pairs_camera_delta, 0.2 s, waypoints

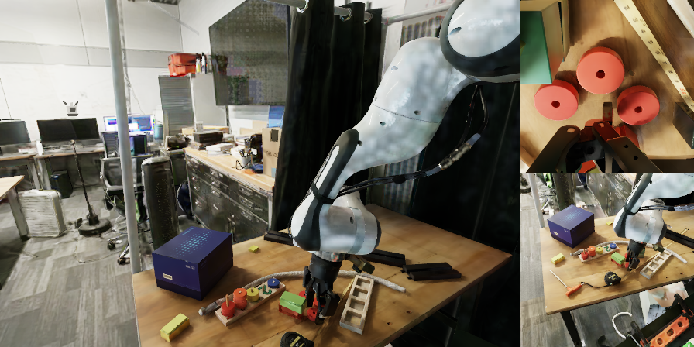R 140 363 700, -15 97 18, 27 22 -94, 52. Camera 551, -3 -97 -26

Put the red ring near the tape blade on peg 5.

position x=+2 y=-1 z=+4 rotation rx=+1.2 ry=+0.0 rz=-0.2 grip=-1
